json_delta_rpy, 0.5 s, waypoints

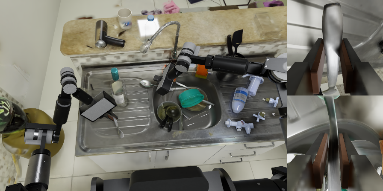R 569 -59 192, 29 25 -93, 89 -43 16, 10. L 401 182 194, -11 -46 -88, 35 -85 40, 13. Camera 5 46 1108, 49 -2 -87, -7 -100 -2

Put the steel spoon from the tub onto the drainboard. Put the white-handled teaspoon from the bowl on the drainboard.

{"right": {"position": {"x": 51.5, "y": 106.0, "z": -30.9}, "rotation": {"roll": -0.5, "pitch": 0.3, "yaw": 1.5}, "grip": 0.00}, "left": {"position": {"x": 11.4, "y": 57.0, "z": -58.8}, "rotation": {"roll": 11.1, "pitch": 4.9, "yaw": 2.4}, "grip": 0.00}}
